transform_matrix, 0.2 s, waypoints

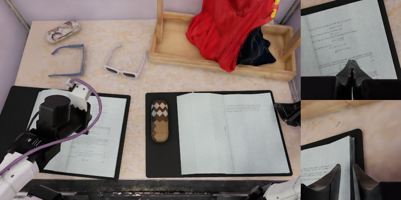R 340 -465 46, 92 20 -33, 0 -86 -51, 18. L 273 206 123, 71 -26 -66, -35 -94 0, 0. Camera 3 -17 841, 41 3 -91, 1 -100 -3
right matrix: 0.390 0.003 0.921 0.340 -0.471 -0.858 0.203 -0.465 0.791 -0.513 -0.333 0.046; gripper: 0.018
left matrix: 0.617 -0.347 0.706 0.273 -0.226 -0.938 -0.263 0.206 0.753 0.002 -0.657 0.123; gripper: 0.000

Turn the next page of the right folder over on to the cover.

right matrix: 0.393 0.003 0.920 0.340 -0.471 -0.858 0.204 -0.463 0.790 -0.513 -0.336 0.037
left matrix: 0.618 -0.342 0.708 0.273 -0.225 -0.940 -0.257 0.205 0.753 0.000 -0.658 0.123
